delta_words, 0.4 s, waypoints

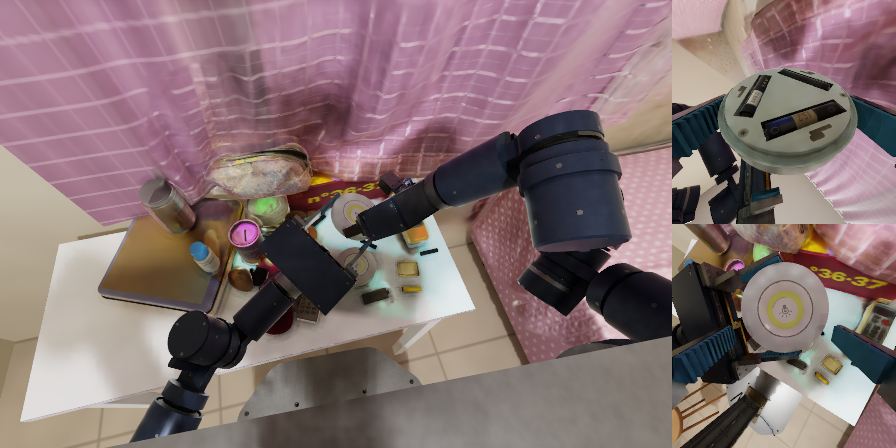R 58 471 280, -46 86 23, 76 25 61, 92. L 32 495 299, 69 -17 70, -72 -25 65, 91. Base. Head -10 60. Camera 701, 0 87 50, 100 0 0

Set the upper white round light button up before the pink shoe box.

R left 11 down 16 away 5 tipaway 0 open 1 L up 2 away 2 tipaway 0 close 16 B500500500 E500499
